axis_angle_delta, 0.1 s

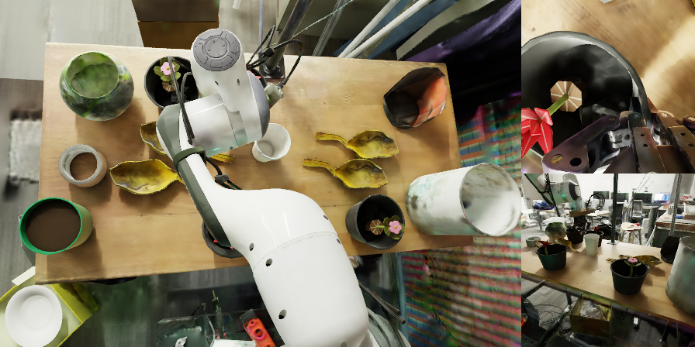R 736 144 80, 12 -11 -99, -71 69 -16, 4. Camera 444 211 842, 16 -21 -97, -2 -98 21

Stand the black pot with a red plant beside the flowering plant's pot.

position: 0.0 0.0 0.0; gripper: 0.3
